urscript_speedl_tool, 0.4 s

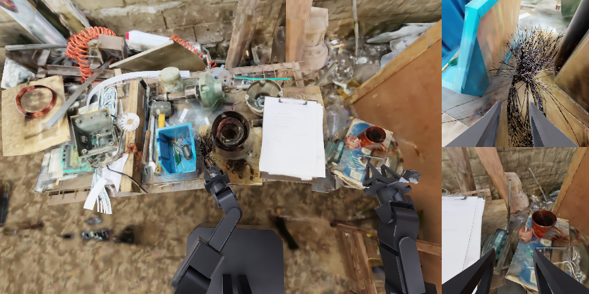R 511 654 100, 14 43 89, 99 0 -15, 44. L -50 857 126, -42 48 77, 88 2 47, 34. Camera 885, 0 97 25, 100 0 0

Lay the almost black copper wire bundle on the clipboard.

speedl(in_tool([0.002, 0.000, -0.001, 0.00, 0.00, 0.00]), a=5) # right
rq_move(140) # right
speedl(in_tool([0.042, -0.001, -0.045, 0.00, -0.02, 0.00]), a=5) # left
rq_move(255) # left
